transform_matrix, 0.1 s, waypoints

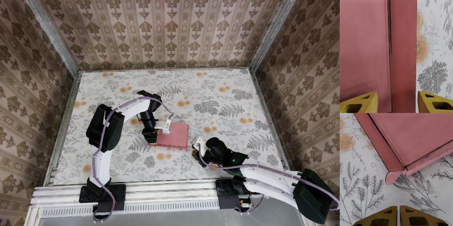R 163 -121 43, 43 56 -71, 78 -62 -1, 0. L 230 72 60, -45 -20 -87, -89 14 43, 30. Camera -146 25 935, 52 -3 -86, -5 -100 1
right matrix: 0.447 0.782 0.434 0.163 0.548 -0.623 0.559 -0.121 0.707 -0.013 -0.707 0.043; gripper: 0.000
left matrix: -0.035 -0.891 -0.454 0.230 -0.970 0.139 -0.199 0.072 0.240 0.433 -0.869 0.060; gripper: 0.030

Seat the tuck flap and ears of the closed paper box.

right matrix: 0.448 0.778 0.441 0.163 0.546 -0.628 0.554 -0.121 0.708 -0.007 -0.706 0.043
left matrix: -0.044 -0.906 -0.422 0.230 -0.968 0.143 -0.206 0.072 0.247 0.399 -0.883 0.050
